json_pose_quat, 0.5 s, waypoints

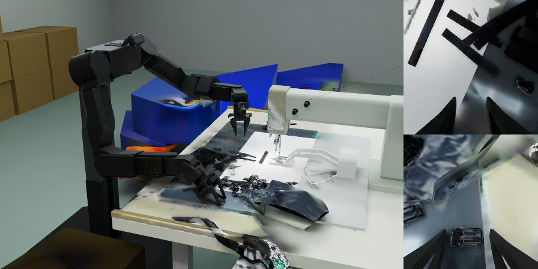R 554 -288 15, 75 -6 -66, -1 -100 8, 56. L 480 243 72, 17 -38 -91, -91 -41 0, 37. Camera 985 -1670 787, -32 88 -34, 94 34 0
{"right": {"position": [0.554, -0.288, 0.015], "rotation": [0.038, 0.910, 0.013, 0.412], "gripper": 0.056}, "left": {"position": [0.480, 0.243, 0.072], "rotation": [0.116, 0.821, -0.529, 0.179], "gripper": 0.037}}

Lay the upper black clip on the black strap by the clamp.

{"right": {"position": [0.554, -0.283, 0.011], "rotation": [0.038, 0.912, 0.013, 0.409], "gripper": 0.055}, "left": {"gripper": 0.038}}
